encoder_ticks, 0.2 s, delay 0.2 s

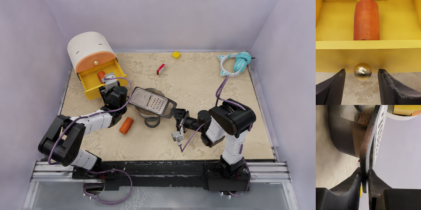R joints 30 110 13 83 -35 -99, 283 -60 79, 40 89 -22, 9 20 98, 9. L joints -27 84 34 25 -53 -17, 369 259 136, 84 46 -27, 47 -88 -5, 45. Camera -161 18 974, 47 0 -88, 0 -100 0
2393,3297,2196,2990,1649,927,9,1741,3004,2433,2336,1439,1849,45

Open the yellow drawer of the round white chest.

2393,3297,2196,2990,1649,927,0,1684,2901,2508,2068,1409,1741,66
